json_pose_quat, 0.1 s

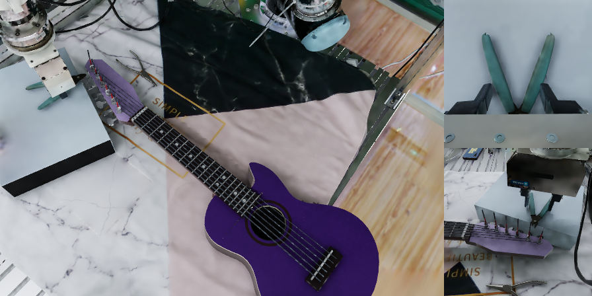R 593 -222 79, -1 0 -100, -28 -96 0, 53. Camera 795 335 758, -40 -24 -88, -61 79 6
{"arm": {"position": [0.593, -0.222, 0.079], "rotation": [0.000, -0.990, 0.141, 0.005], "gripper": 0.053}}

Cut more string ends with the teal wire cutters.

{"arm": {"position": [0.589, -0.227, 0.082], "rotation": [0.004, -0.988, 0.153, 0.017]}}
